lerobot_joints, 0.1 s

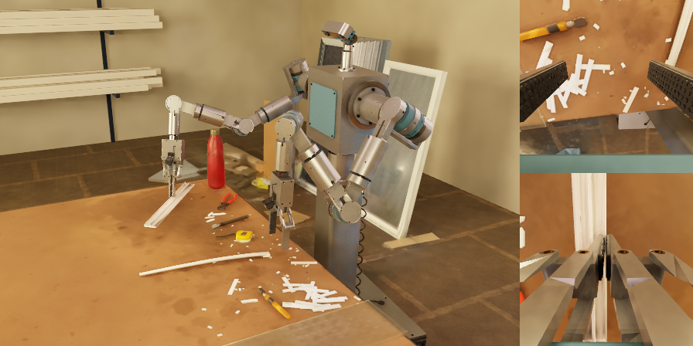R joints 157 -94 -71 -45 -7 105 -65, 617 -246 74, 12 21 -97, 85 -53 0, 2. L joints -123 -79 109 -117 -33 140 -37, 421 393 134, 4 -3 -100, -1 -100 3, 92. Camera 947 1676 859, -32 -88 -34, -94 34 0
{"right_j1.pos": 157.0, "right_j2.pos": -94.2, "right_j3.pos": -70.9, "right_j4.pos": -45.4, "right_j5.pos": -6.8, "right_j6.pos": 104.8, "right_j7.pos": -65.0, "right_grip.pos": 2, "left_j1.pos": -123.4, "left_j2.pos": -79.4, "left_j3.pos": 109.2, "left_j4.pos": -117.3, "left_j5.pos": -32.7, "left_j6.pos": 140.0, "left_j7.pos": -37.2, "left_grip.pos": 99}

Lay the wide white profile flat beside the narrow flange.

{"right_j1.pos": 157.4, "right_j2.pos": -94.7, "right_j3.pos": -72.2, "right_j4.pos": -44.8, "right_j5.pos": -6.1, "right_j6.pos": 104.2, "right_j7.pos": -61.9, "right_grip.pos": 0, "left_j1.pos": -123.4, "left_j2.pos": -79.4, "left_j3.pos": 109.2, "left_j4.pos": -117.3, "left_j5.pos": -32.7, "left_j6.pos": 140.0, "left_j7.pos": -37.2, "left_grip.pos": 99}
